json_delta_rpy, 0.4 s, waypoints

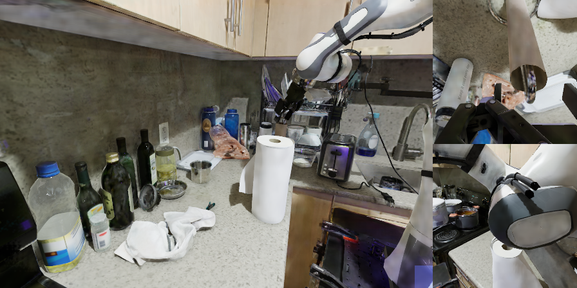R 451 -355 305, 38 -15 -91, 37 93 0, 71. Camera 221 561 486, 49 -81 -32, -85 -53 2

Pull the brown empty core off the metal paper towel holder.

{"arm": {"position": {"x": 1.2, "y": -1.2, "z": -27.2}, "rotation": {"roll": 6.3, "pitch": 15.3, "yaw": 0.8}}}
